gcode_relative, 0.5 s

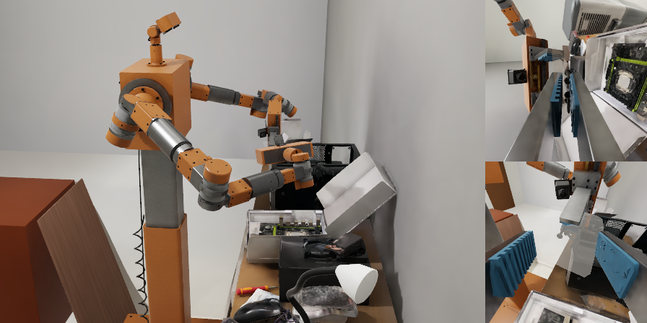R 407 -114 295, -28 92 -26, 94 32 10, 54. L 397 -57 294, 0 -95 -31, 0 31 -95, 6. Camera 473 -1775 862, -10 93 -34, 99 10 0

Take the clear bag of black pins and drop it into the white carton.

T1 G91 G1 X2.8 Y-7.1 Z9.2 A0.0 B0.0 C0.0 S54.4
T2 G91 G1 X-0.3 Y4.1 Z6.9 A0.0 B0.1 C-0.1 S0.0
